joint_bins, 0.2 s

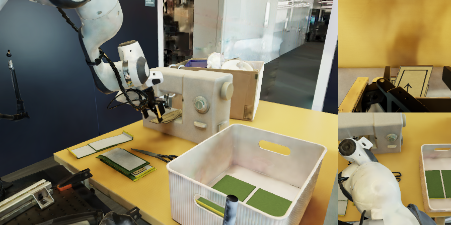R joints 4 43 15 -101 -38 160 37, 699 238 104, 36 6 -93, -17 99 -1, 75. Camera 73 -566 493, 63 70 -33, 75 -66 0

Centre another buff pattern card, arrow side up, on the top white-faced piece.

129 132 127 132 128 128 128 218
